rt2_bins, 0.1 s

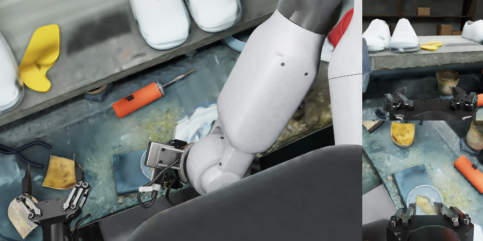R 224 1 72, 22 27 -94, 85 -52 5, 35. L 293 194 157, 95 -16 -27, -16 -99 3, 88. Camera 118 -4 1024, 18 -7 -98, -36 -93 0

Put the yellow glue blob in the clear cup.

0 128 128 126 128 128 128 214 128 128 128 128 128 128 0
